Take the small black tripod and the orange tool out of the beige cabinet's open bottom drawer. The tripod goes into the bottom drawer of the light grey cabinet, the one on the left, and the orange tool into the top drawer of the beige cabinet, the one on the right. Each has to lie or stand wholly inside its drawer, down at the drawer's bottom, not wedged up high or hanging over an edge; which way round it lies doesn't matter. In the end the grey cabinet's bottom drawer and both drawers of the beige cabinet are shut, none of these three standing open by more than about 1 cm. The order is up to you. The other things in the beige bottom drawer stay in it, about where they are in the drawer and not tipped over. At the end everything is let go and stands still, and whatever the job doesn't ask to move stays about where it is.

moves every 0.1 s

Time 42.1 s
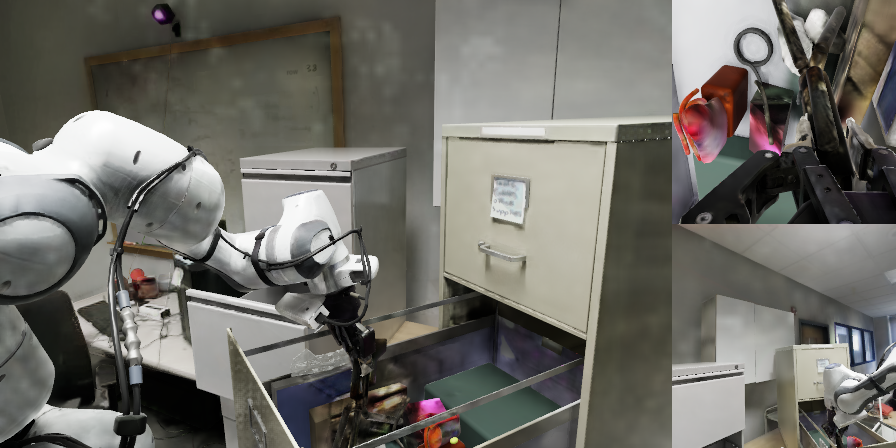C514 R510615441529596500447516583032e423518349

R502430503494495492490
R502425504493494490490e487501489
R501420506493493489490e487500492
R501416508493492488490
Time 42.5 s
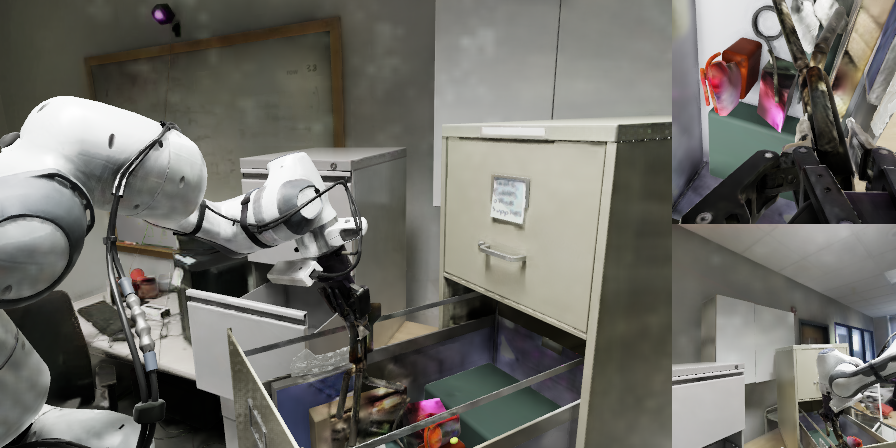C514 R509598444536593498443524579032e421518347

R502413509493492487490
R502413512493492487490
R501414514493492487490
R497422520494492488490
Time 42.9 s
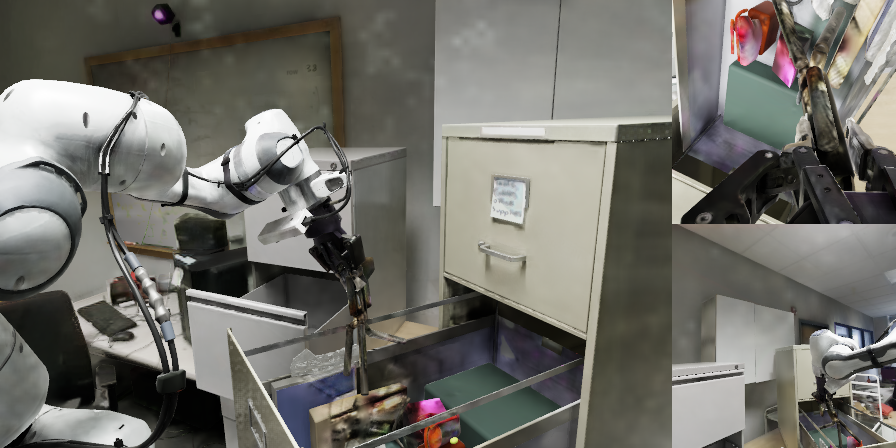C514 R508576450546589498439533572032e419518347

R493429525495492489490
R492443526496493492490
R493454525496494493490
R498468515496496495490
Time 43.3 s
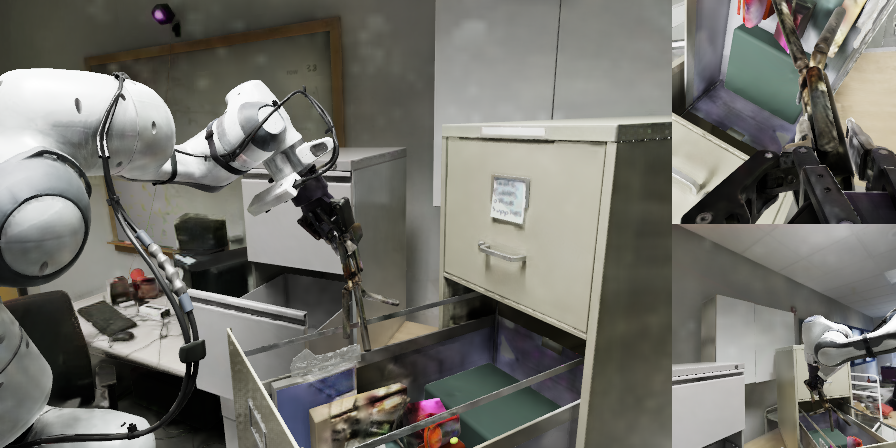C514 R505563459551586501435538566032e419518350

R501477506496499496490
R503483500497500497490
R503484497497501497490
R502484496498501498490
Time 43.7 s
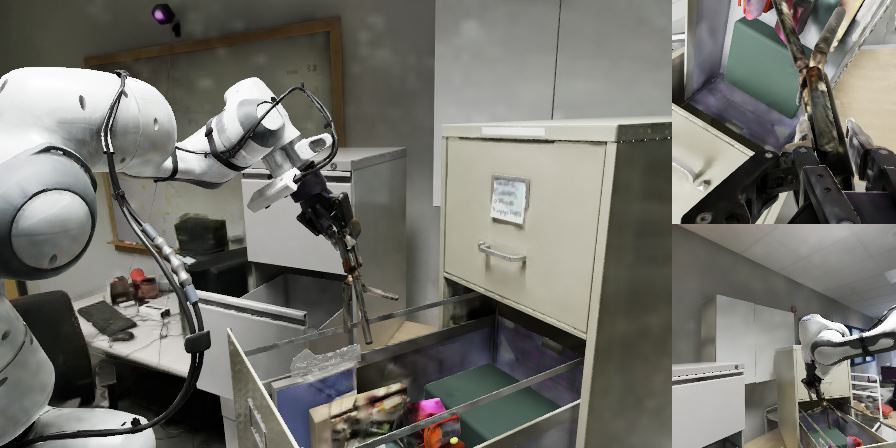C514 R505562460552585501434539564032e419517352

R502484496498501498490
R502486497498501498490
R501490498
R501496499
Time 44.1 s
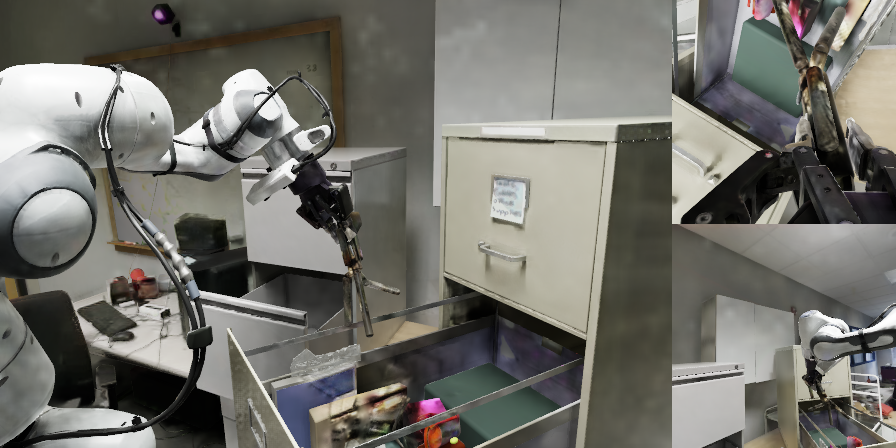C514 R505558459553585499435541564032e418517352

hold
R501502500
R501502500
hold
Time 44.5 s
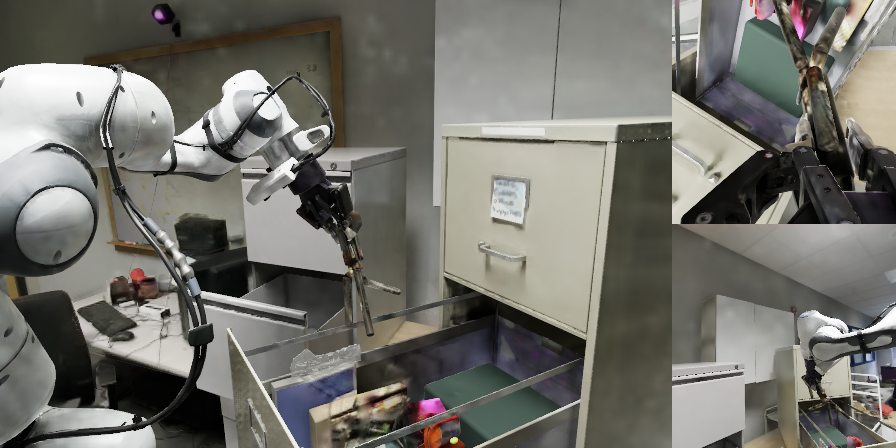C514 R505558460553584499436542564032e418517353

hold
hold
hold
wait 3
R495493513500496500490
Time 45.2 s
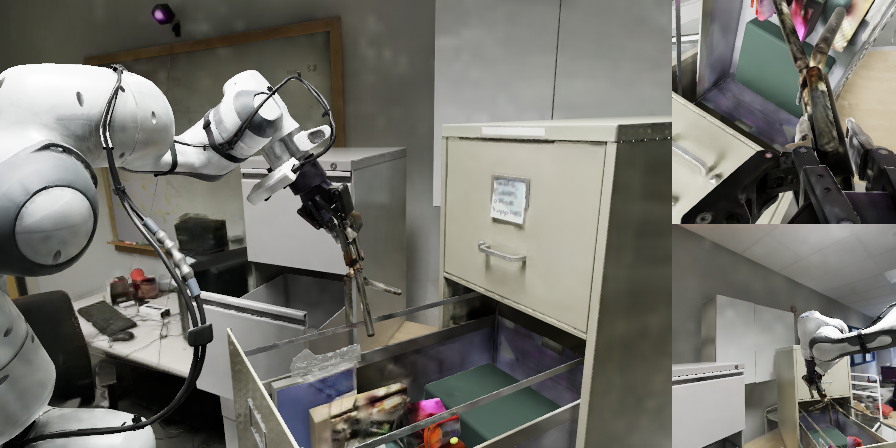C514 R505558459554584498436542564032e418517353

R490486525499492501490
R491487524499492501490
R487492534500491502490
R482499540500491503490
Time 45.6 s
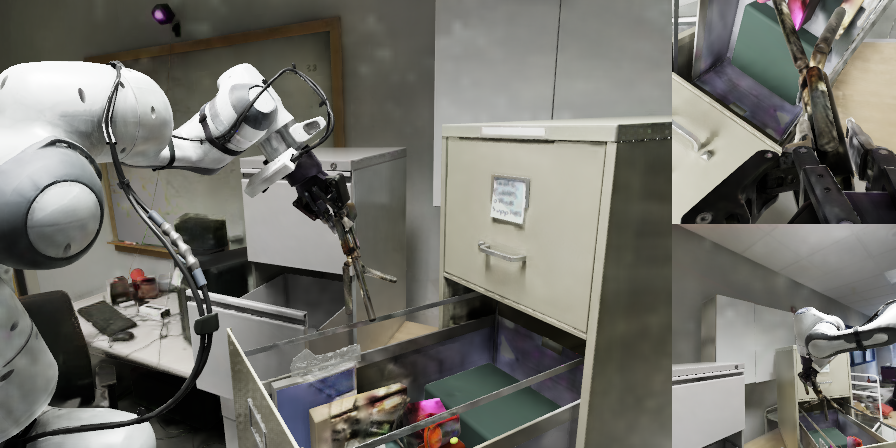C514 R503554465555583501432544559032e418517356

R479502547501490504490
R477505552501490504490
R477507553502490504490
R478508553502489504490
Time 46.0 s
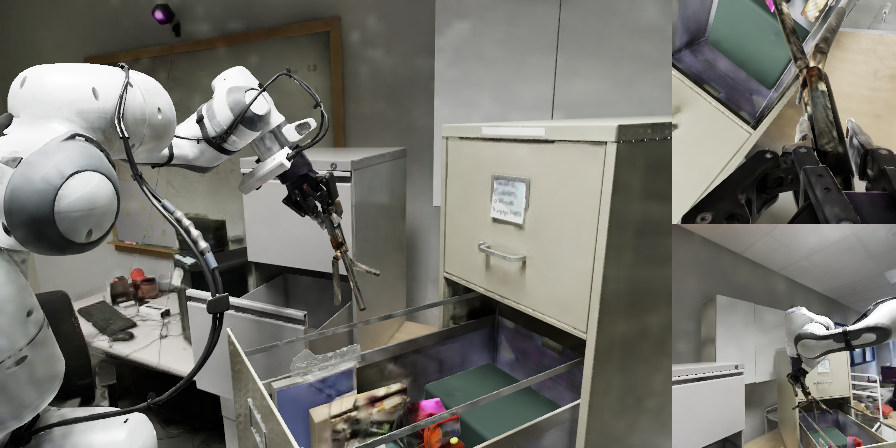C514 R497555478553584506426543553032e419516363

R484506541502492503490
R483507540502491503490
R481507542503491504490
R477509546503489504490
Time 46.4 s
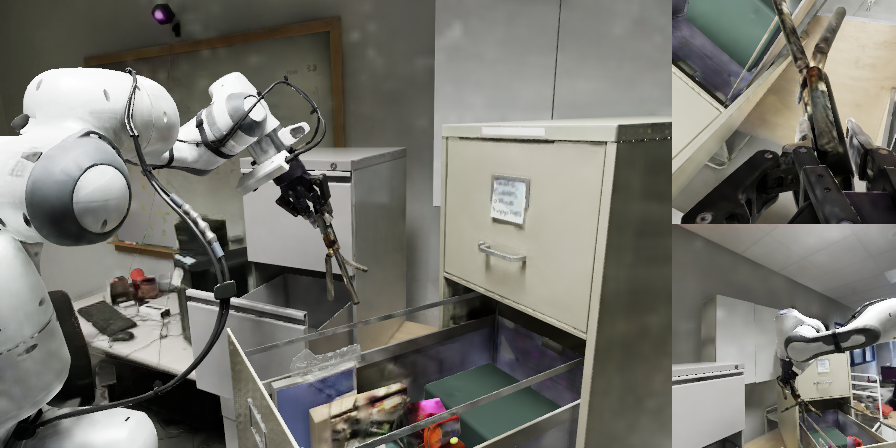C514 R492557489552585511422542547032e418516369

R481507538503492504490
R481509539503491504490
R480511541503490504490
R477512545503489504490
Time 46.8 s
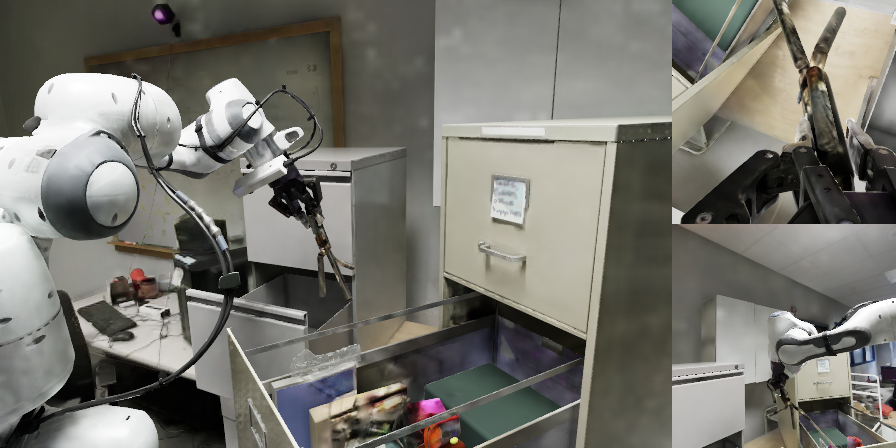C514 R487560499550585517418540540032e418517374

R481510536503492504490
R480512537502491504490
R479513539503490505490
R476515543503489505490
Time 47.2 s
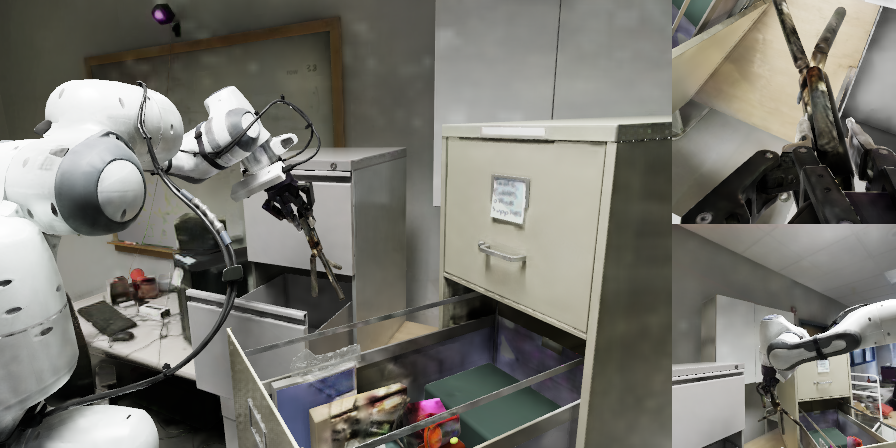C514 R481564509546586522414538533032e417517380

R481512535503492504490
R480515534502492504490
R478518535502491505490
R475521538502490506490
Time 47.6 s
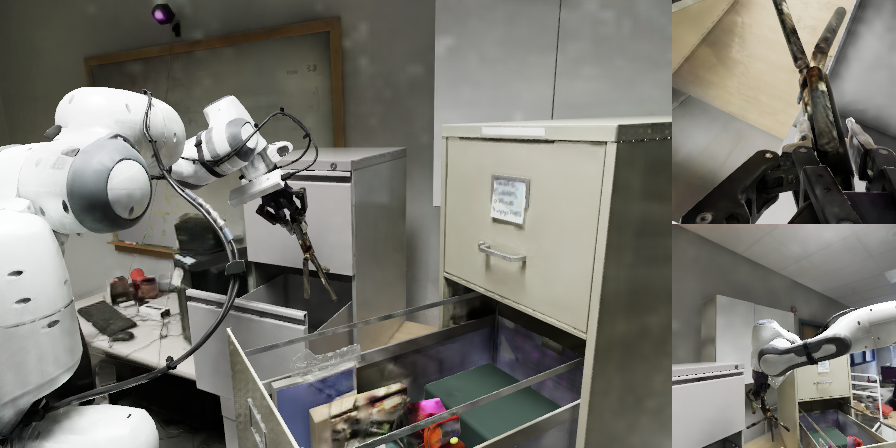C514 R476569518542587525410536526032e417519385

R474525539502489506490
R474527539502489506490
R474529538502489506490
R481520529502492505490
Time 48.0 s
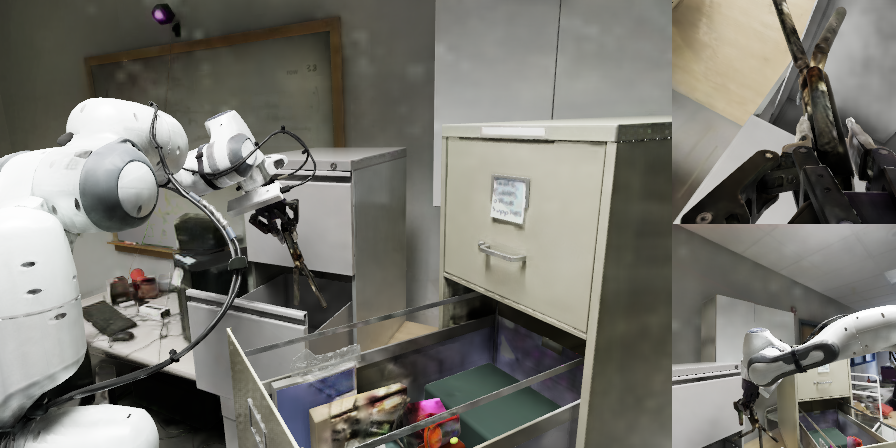C514 R468578528536589529407532517032e416521392

R482522527501492506490
R481524528501492506490
R479528530501491507490
R484522526502493505490
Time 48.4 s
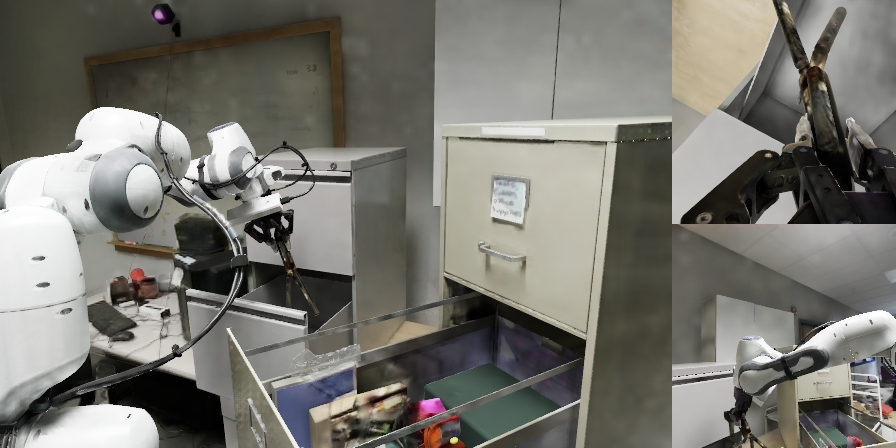C514 R463585534530591530404528508032e415523397

R488527525501493505490
R490530525501492505490
R491534526500492506490
R494539525500492505490
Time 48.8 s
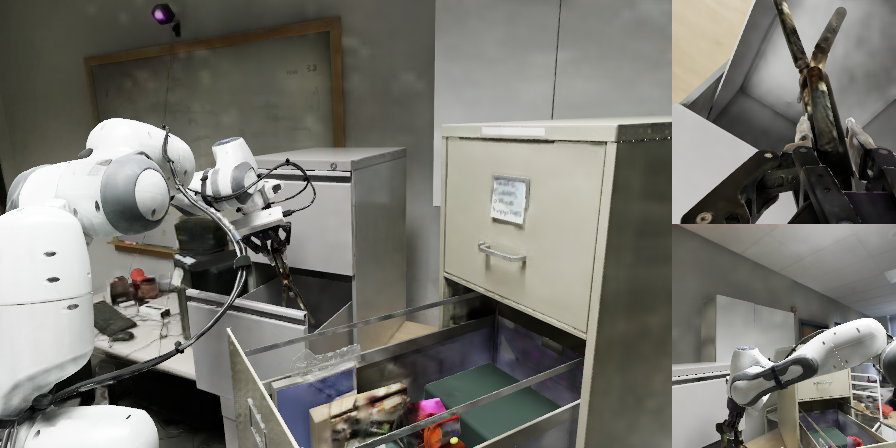C514 R459595540524592531403525500032e415526403

R497542525500491505490
R500544524500491505490
R501531518501494504490
R503530517501494504490
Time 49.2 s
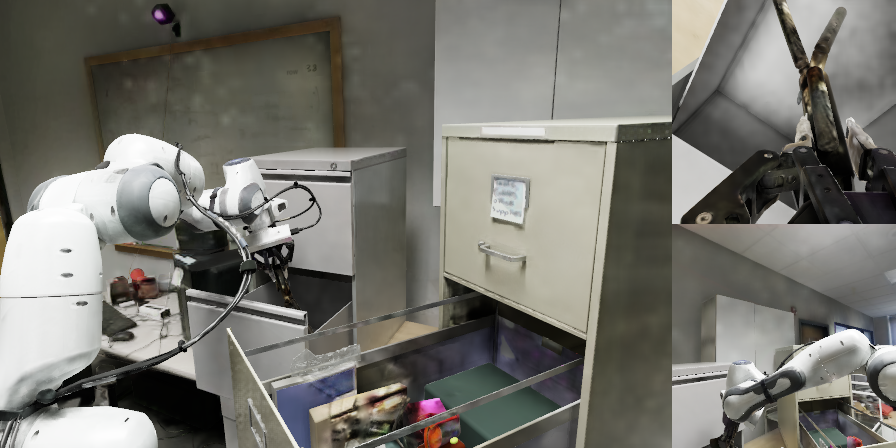C514 R459609544519594529403523491032e416530411

R503532516500494504490
R503537517500493505490
R503529515501495504490
R504532516501494504490
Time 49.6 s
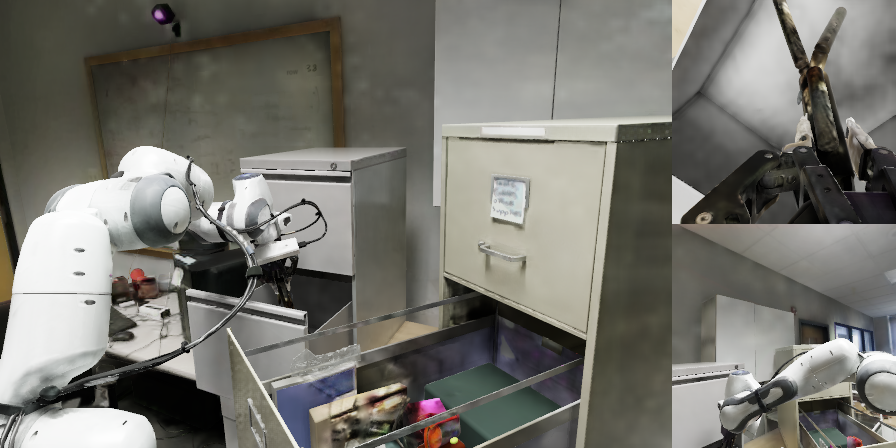C514 R460619547515595528403521484032e418534416

R505535515501494504490
R505539516500493504490
R507543516501493504490
R507545517501493504490
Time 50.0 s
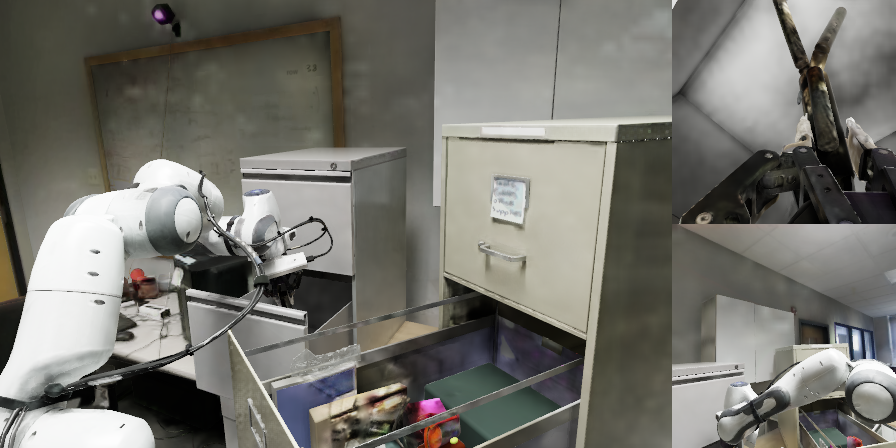C514 R461632549511596526405518475032e420539421

R506535515502495504490
R505528513502496504490
R503522512502496504490
R502515510502497503490
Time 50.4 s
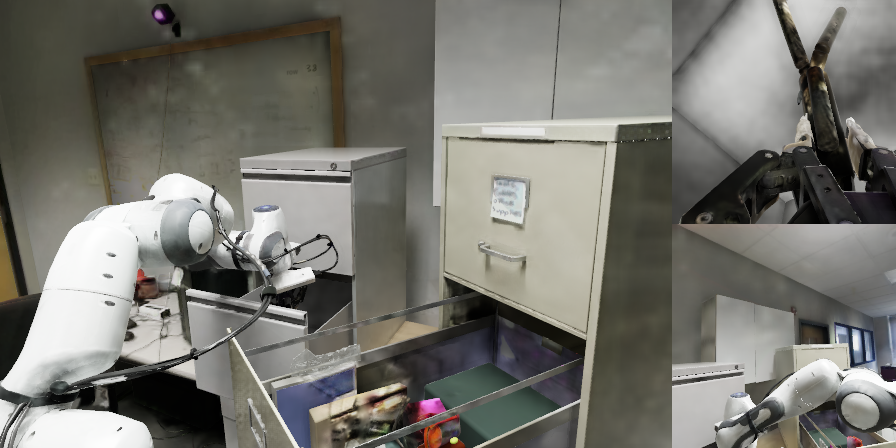C514 R462642551508596525406516470032e423545426

R501512509503498503490
R501508508503499503490
R500507506503500503490
R500506504502500503534
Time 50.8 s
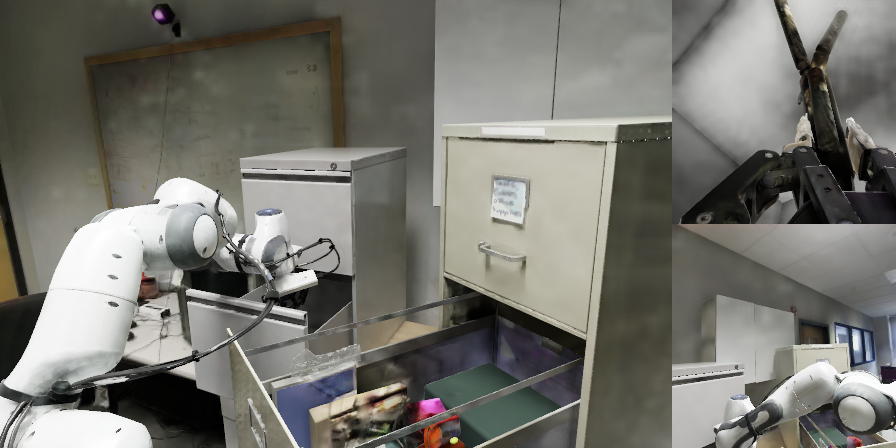C514 R463644553507596526407516467032e424546427

R499505503502501503534
R499505503502501503534
R499506502502501503524
R499498500502501503515
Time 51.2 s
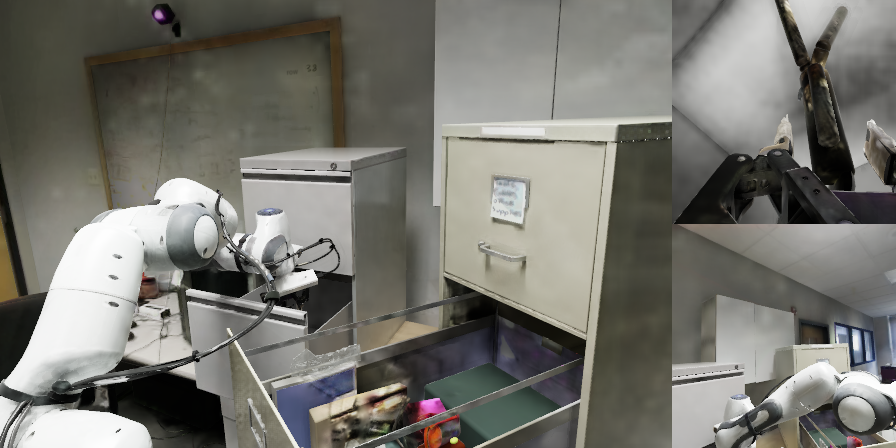C514 R463644553506596527407515467062e424547427

R500489499501501502506
R500472498
R499457496
R497444482499503503500
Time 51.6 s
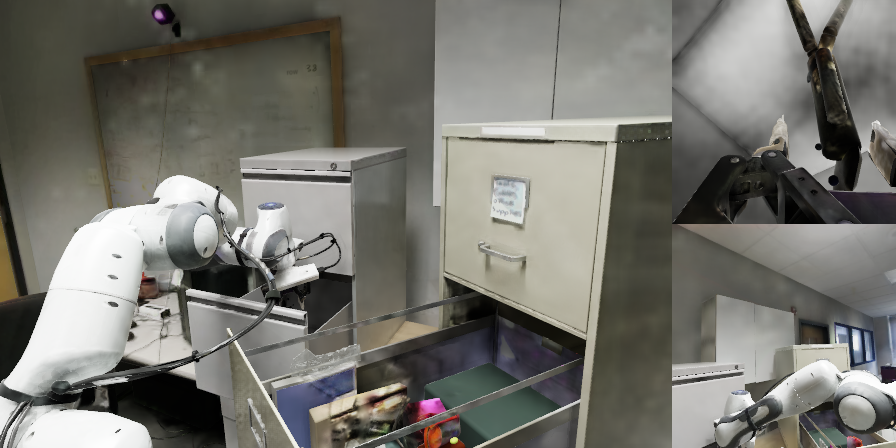C514 R463637555506595529407516468065e424545426

R497437469497506505500
R497445460497509506500
R496455456496510506500
R495476462496508505500
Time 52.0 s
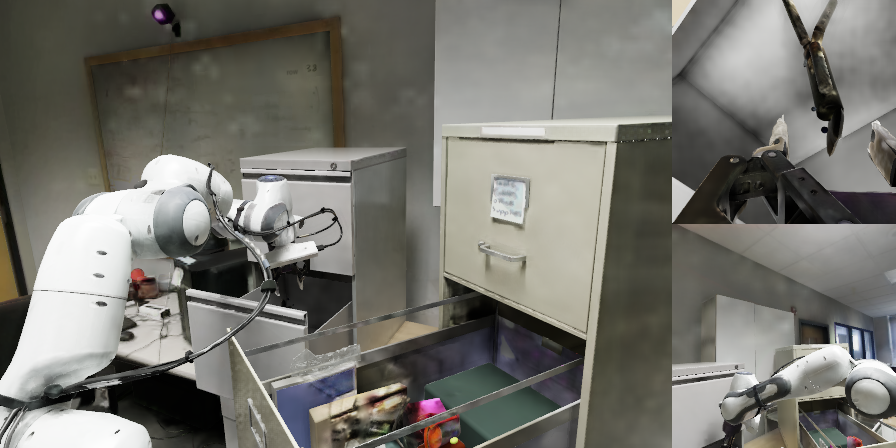C514 R463620550504596529405512472065e424538419

R495491470497506504500
R495501477497505503500
R496505482497504502500
R497504484497504502500
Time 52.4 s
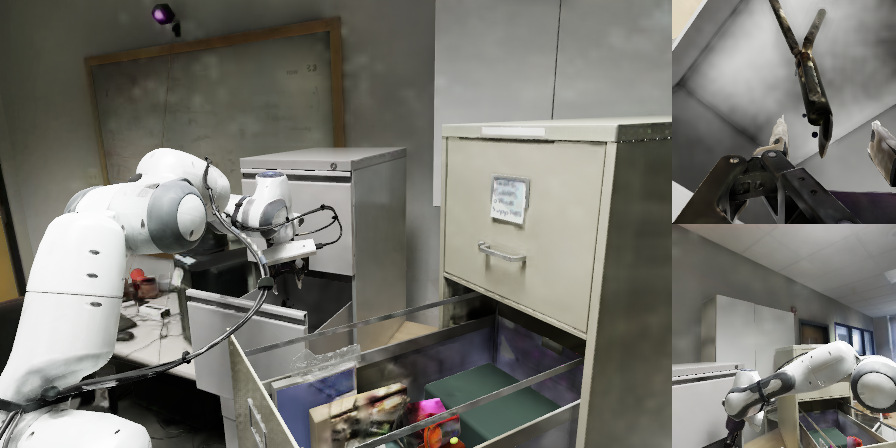C514 R463619547503596528404511474065e423535416

R497502486498503501500
R498500488498503501500
R498498491
R497498494
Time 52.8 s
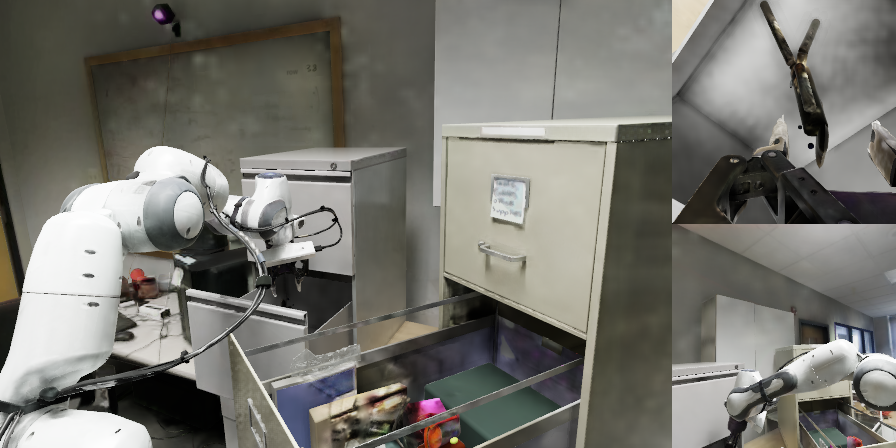C514 R462619544503596526403509477065e423534415

R498499498
hold
hold
R501501502
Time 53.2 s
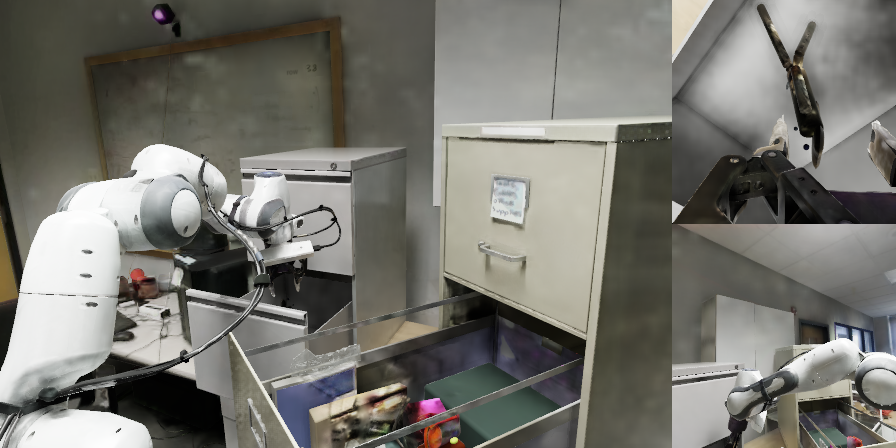C514 R462619543503597526403509477065e422533414

R501501502
R501501502
R501501502
R501501502
R501501502
R501501502
R500490486500504500500
R500479469499508501500
R498472456500511501500
R495468447500511501500
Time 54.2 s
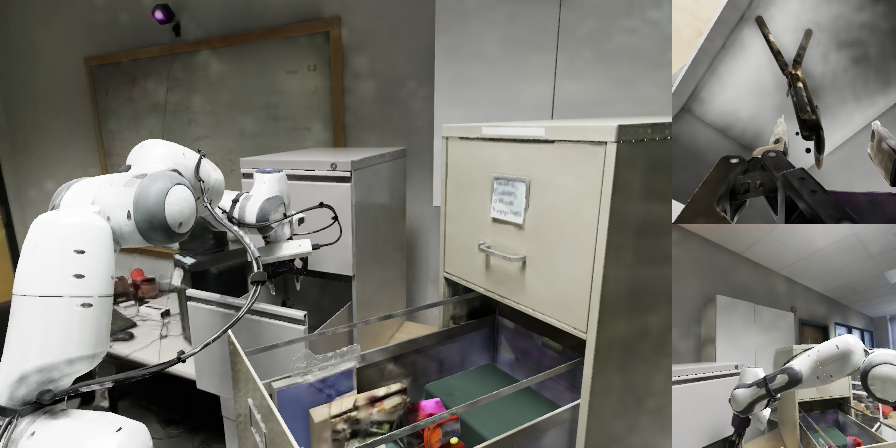C514 R462615538503597526401507484065e421530410

R493469442500511500500
R494479453500508499500
R493485452501508498500
R493489451501509497500
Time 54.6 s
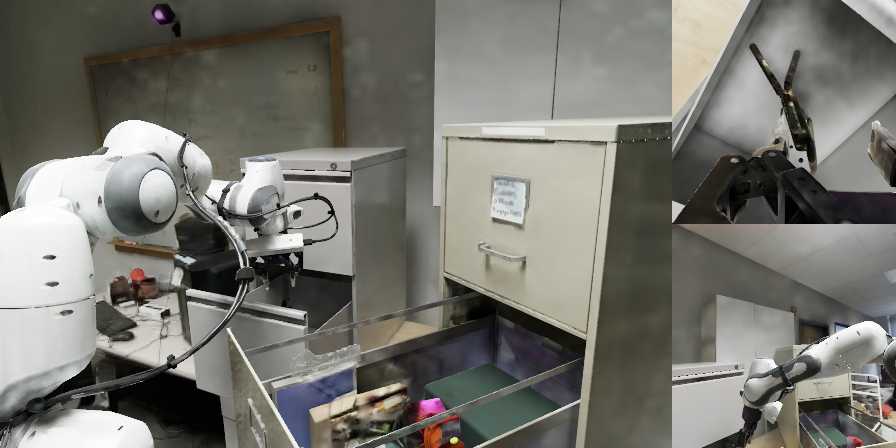C514 R461608526504597525400505494065e419523398

R493490452502510496500
R492492450504511494500
R491495448506511493500
R492497453506510493500
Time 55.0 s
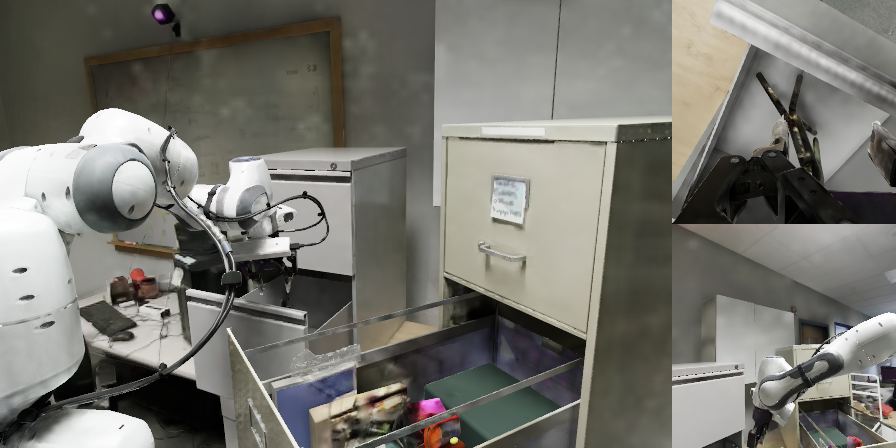C514 R459607513510596525401508506065e417519385

R491504452506511493500
R491509452506512491500
R491510458506511491500
R490517461507512490500
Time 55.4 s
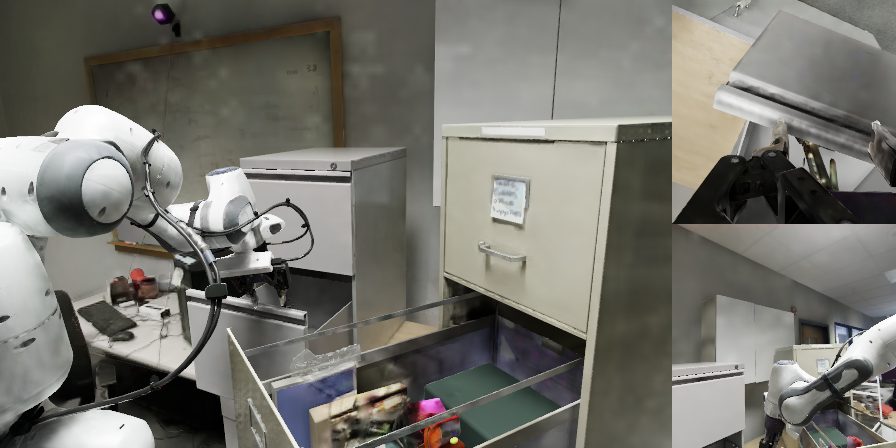C514 R458611500519595526403514519065e416516373

R491522463507513489500
R494520470506511490500
R497525475506512489500
R501528481506514488500
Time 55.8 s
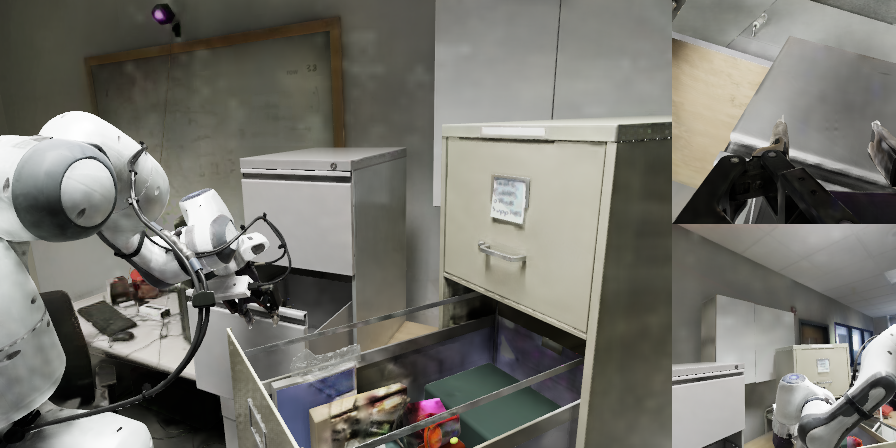C514 R456619491532592524409522534065e414516368

R507532493507515488500
R511534504507514489500
R515529519508511491500
R517525530507509492500
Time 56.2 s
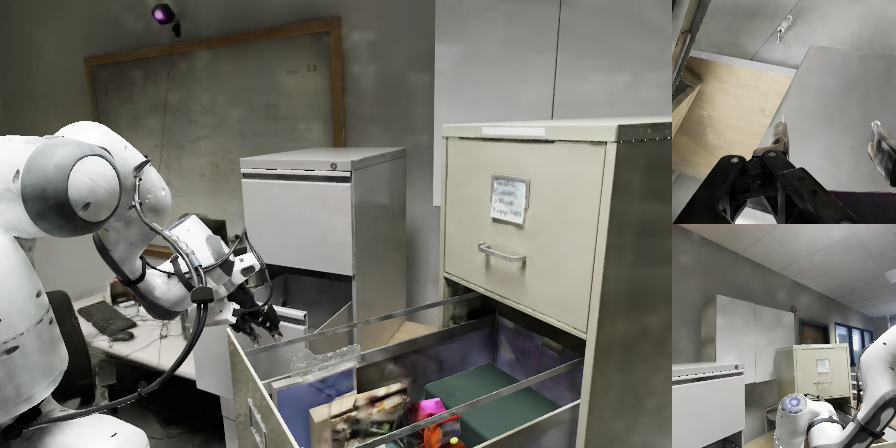C514 R459629489545587522418530549065e414516373

R515514533506505494500
R513506534505502496500
R510500532505500497500
R509497529505500497500
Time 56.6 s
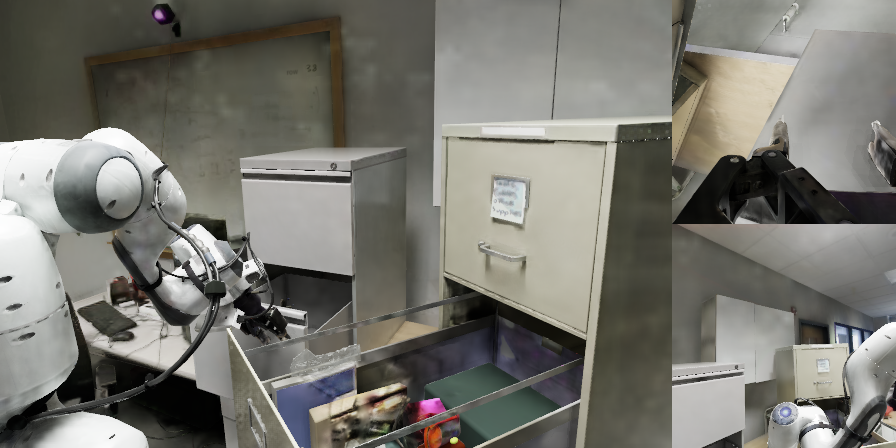C514 R463632495549585522422531554065e416518381

R507496526505499497500
R506497525504499497500
R507496525504499497500
R508496527504499497500
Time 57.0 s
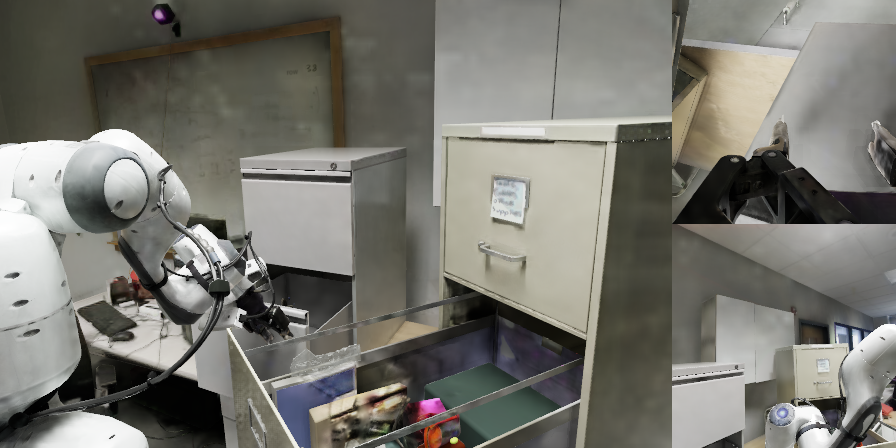C514 R464632497550584523423531556065e417518384

R510496531505499496500
R512496535505499496500
R516496543506500496500
R520496551506500496500
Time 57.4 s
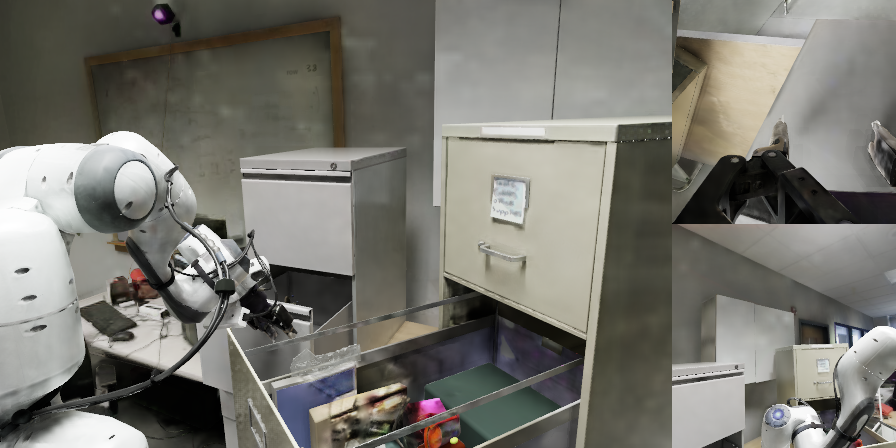C514 R467632502552582524424531558065e418519388

R524496558507501495500
R526496564508501495500
R527495566508501495500
R528495567508501495500
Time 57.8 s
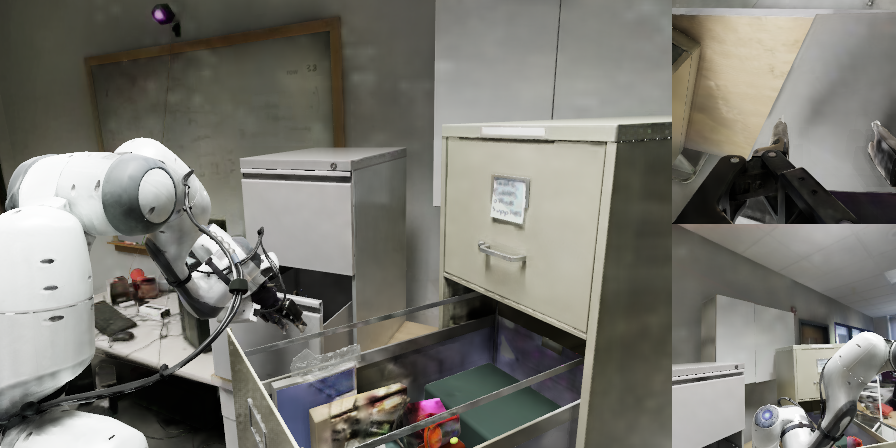C514 R472633514554580526427530561065e421523397

R529495568508500495500
R528495567508500495500
R528494567508500496500
R528494567508499497500
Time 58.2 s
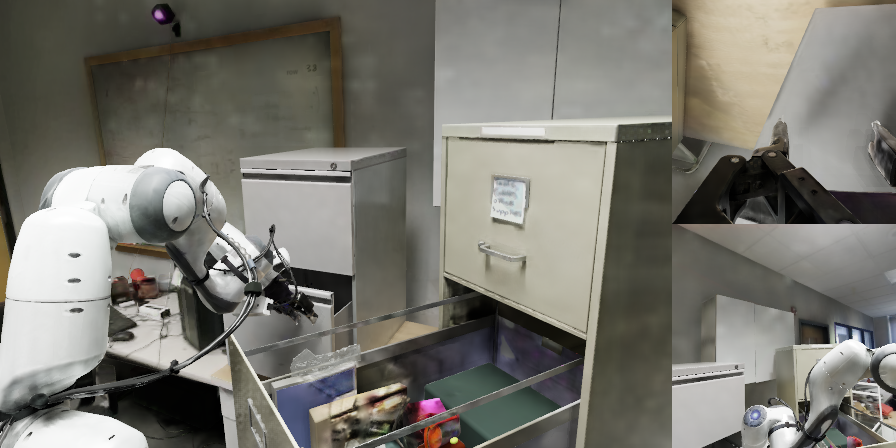C514 R479633527556578528429529564065e424529407

R528494566508499497500
R528494567509499498500
R528494567509499499500
R523493556508498499500
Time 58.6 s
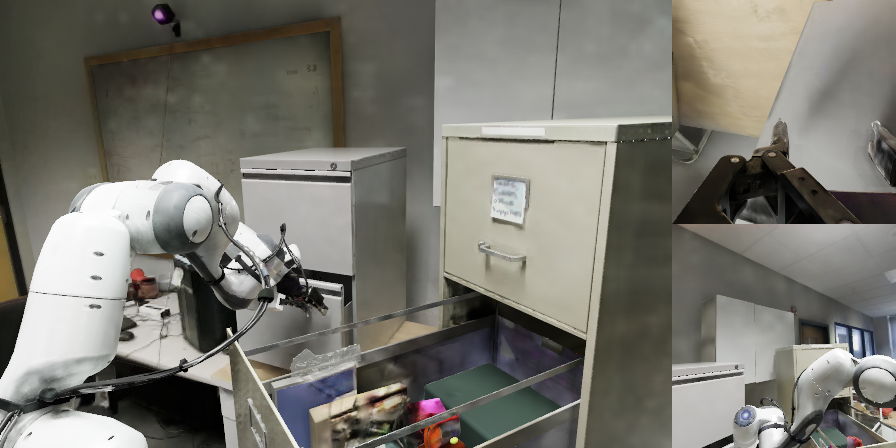C514 R486633539558575531430527567065e427536415

R521493553508498499500
R519493549507497500500
R515492541506497500500e515522517
R514492538506496500500
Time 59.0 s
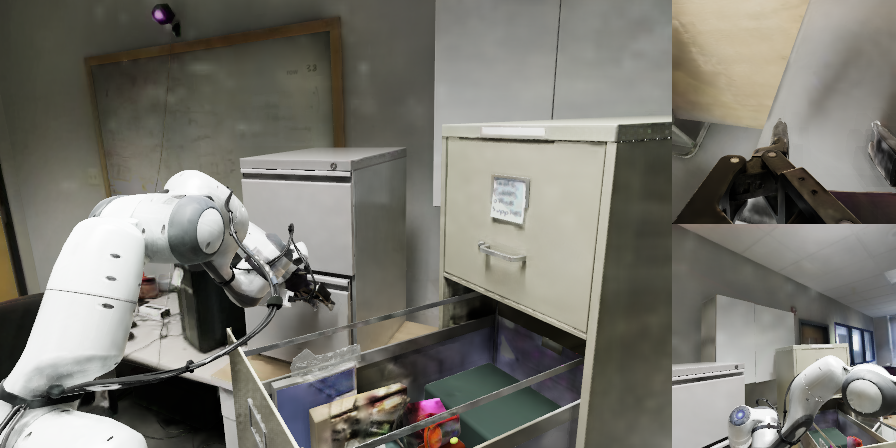C514 R490633548559574533431524568065e429541421

R512492536506496500500
R510492530505496500500
R509492529504496500500
R508492528504496500500
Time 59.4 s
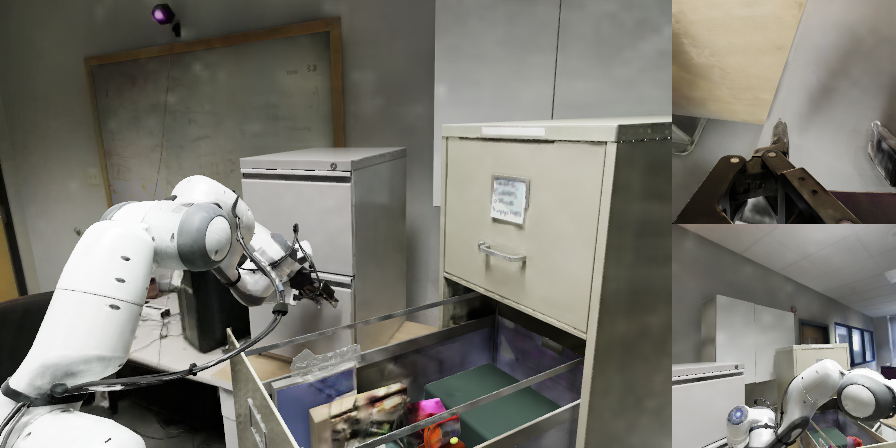C514 R492633552559573535431523568065e431544423

R507492525504496500500
R507493524504497500500
R506493524503497500500
R506493522503497501500
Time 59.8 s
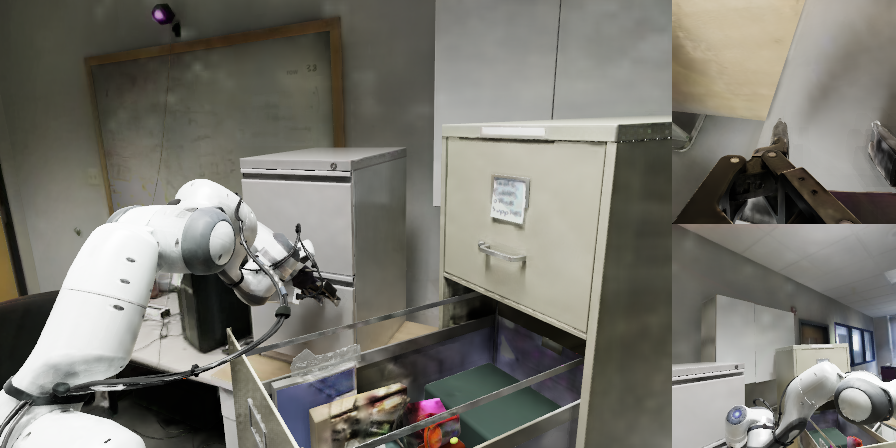C514 R494633555559573535431523568065e432546425

R503493517503497501500
R501493514503497500500
R501493513503497500500
R501493513503497500500
R501493513503497500500
R501493513503497500500
R501493513503497500500
R501493513503497500500
R501493513503497500500
R501493513503497500500
R501493513503497500500
R501493513503497500500
R501493513503497500500
R501493513503497500500
R501493513503497500500
R501493513503497500500
R501490498498498498500
R500488483493499497500
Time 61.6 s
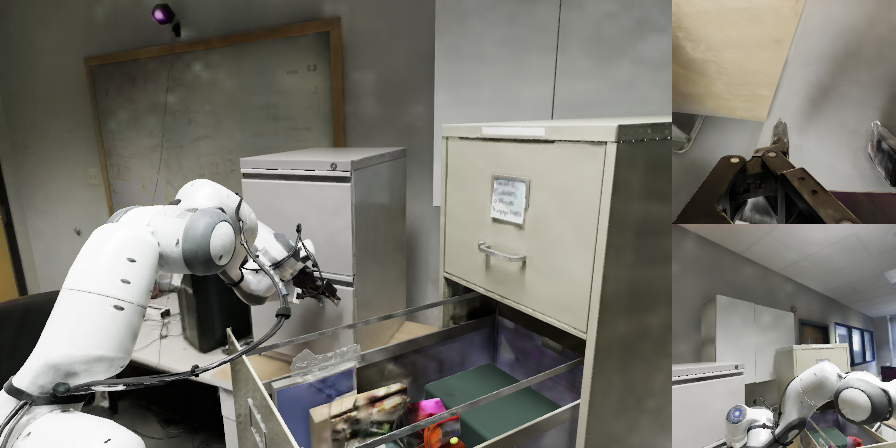C514 R494633555559573535431523568065e432546424

R500487481492499497500
R504477467488498495500
R508470456486496494500
R516463444484495493495
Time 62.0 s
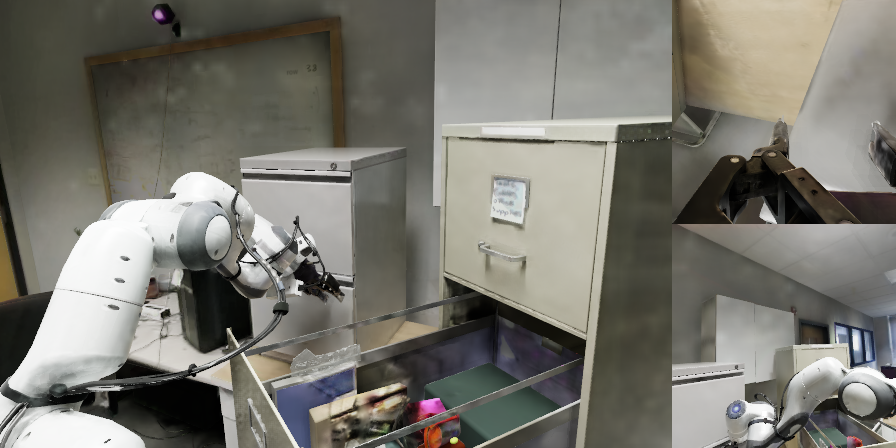C514 R498628548563573528432534565065e431542421

R522458437483494493495
R524461439485494493495
R522467444487494493500
R519472450488495493500
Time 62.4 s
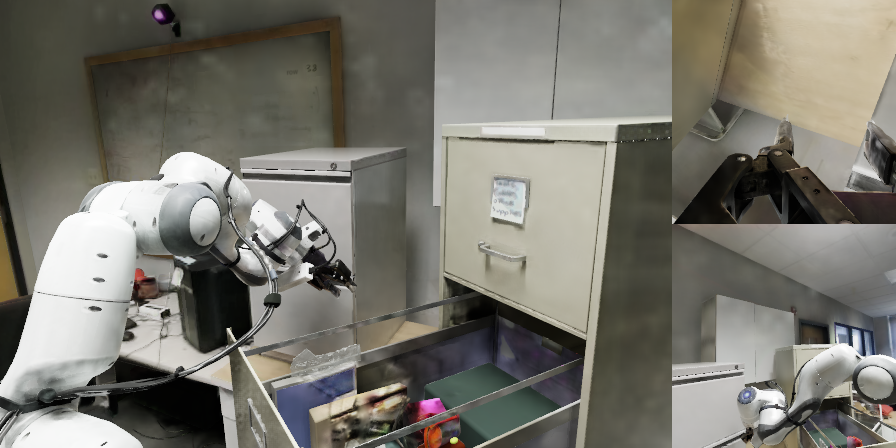C514 R507616533567571520433547558059e430534412

R510482464491495495500
R511481466492495494500
R514479465492495492500
R520475461491494491500
